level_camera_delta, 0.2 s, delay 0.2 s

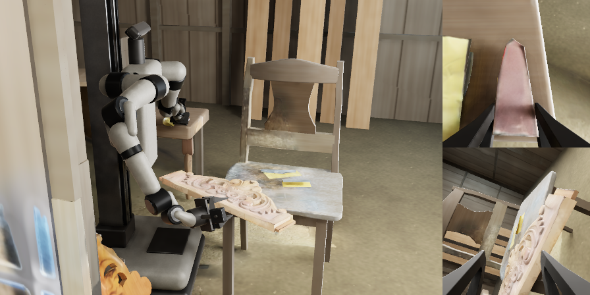R 18 714 1411, 82 0 58, 22 93 -31, 53. L -209 827 2676, 19 58 80, 97 1 -23, 36. Camera 827, 0 34 94, 100 0 0

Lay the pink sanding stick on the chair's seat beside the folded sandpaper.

R500500500500500500501 L502505505500500500494
